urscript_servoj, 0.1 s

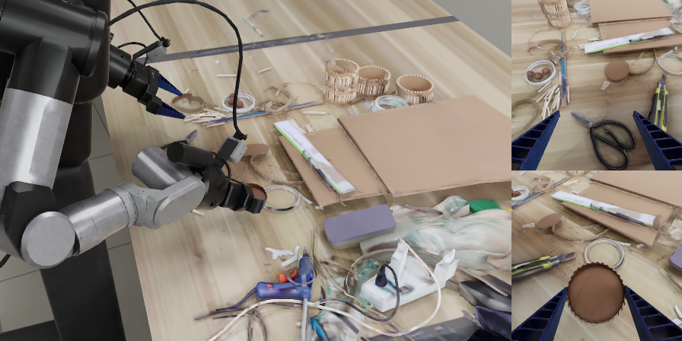R joints 15 -32 25 -123 -27 34 -103, 309 -107 70, 65 49 -58, 60 -80 0, 76. L joints 50 18 -12 -141 11 27 94, 245 214 122, 81 -14 -57, -17 -99 0, 103. Camera 6 -1067 891, 25 76 -60, 95 -32 0
servoj([0.2687, -0.5587, 0.4286, -2.1446, -0.4693, 0.5966, -1.7906]) # right
rq_move(67) # right
servoj([0.8668, 0.3165, -0.2154, -2.4680, 0.1853, 0.4789, 1.6393]) # left
rq_move(0) # left

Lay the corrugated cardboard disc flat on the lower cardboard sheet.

servoj([0.1514, -0.4961, 0.4261, -2.0885, -0.4566, 0.6655, -1.7731]) # right
rq_move(94) # right
